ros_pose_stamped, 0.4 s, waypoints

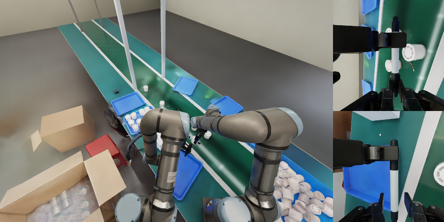R 467 -164 157, -43 31 -85, 68 -50 -53, 41. L 510 -97 163, 69 -50 -53, -43 31 -85, 14. Camera -45 71 1126, 65 1 -76, 3 -100 1
right_pose: {position: {x: 0.4668, y: -0.1640, z: 0.1572}, orientation: {x: -0.858, y: -0.435, z: 0.127, w: 0.244}}
right_gripper: {position: 0.0405}
left_pose: {position: {x: 0.5097, y: -0.0974, z: 0.1634}, orientation: {x: -0.398, y: 0.778, z: -0.433, w: 0.220}}
left_gripper: {position: 0.0141}

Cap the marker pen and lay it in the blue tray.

right_pose: {position: {x: 0.4767, y: -0.1703, z: 0.1766}, orientation: {x: -0.856, y: -0.437, z: 0.127, w: 0.246}}
right_gripper: {position: 0.0401}
left_pose: {position: {x: 0.5072, y: -0.0962, z: 0.1632}, orientation: {x: -0.401, y: 0.778, z: -0.432, w: 0.219}}
left_gripper: {position: 0.0002}
